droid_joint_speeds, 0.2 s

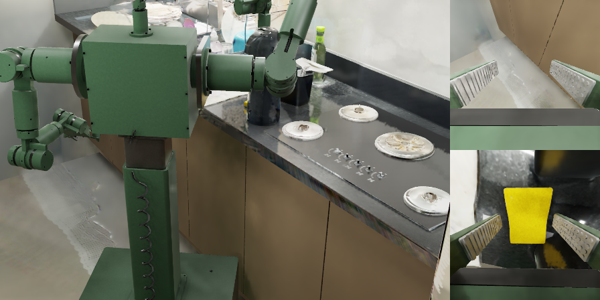R joints 49 75 118 99 143 -53 -111, 410 -334 29, 0 0 -100, -52 -85 0, 85. L joints -79 -90 105 -101 19 43 -23, 620 418 -285, 76 0 -65, 1 -100 1, 85. Torso joints 95. Base. Camera -1593 -440 855, 88 11 -46, 12 -99 0

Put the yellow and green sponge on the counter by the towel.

[-0.07, 0.04, -0.07, 0.08, -0.03, 0.17, 0.03, 0.00, 0.00, 0.00, 0.00, 0.00, 0.00, 0.00, 0.00, 0.00, 0.000, 0.000, 0.000, 0.00]
